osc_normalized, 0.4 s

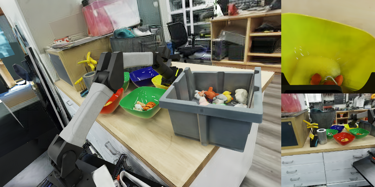R 602 -134 23, 57 -26 -78, -27 -96 12, 54. Camera -103 -418 437, 71 52 -46, 48 -85 -22

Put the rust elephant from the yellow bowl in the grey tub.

[0.039, -0.020, -0.012, -0.064, -0.051, 0.039, -0.38]
